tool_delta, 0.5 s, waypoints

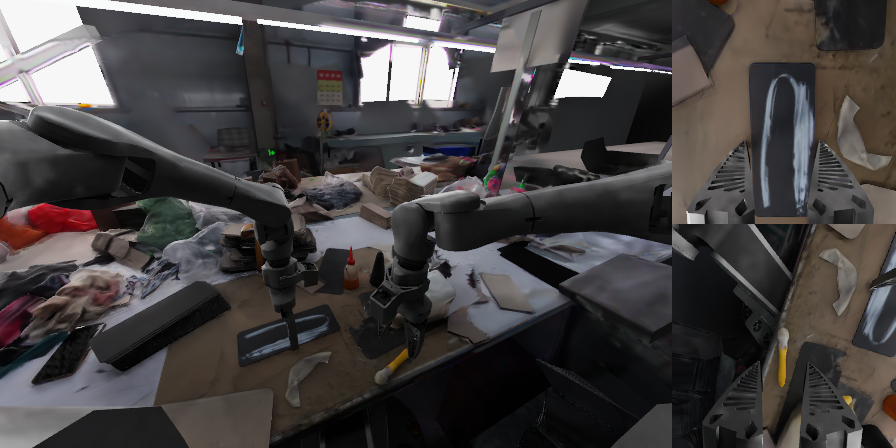R 146 507 369, 0 100 -1, -65 1 76, 77. L -139 577 469, 1 100 -1, 40 -1 -91, 119. Base. Camera 587, 0 45 90, 100 0 0

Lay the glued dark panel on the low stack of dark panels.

R501499501500500500501 L500501502500500500499 B500500500
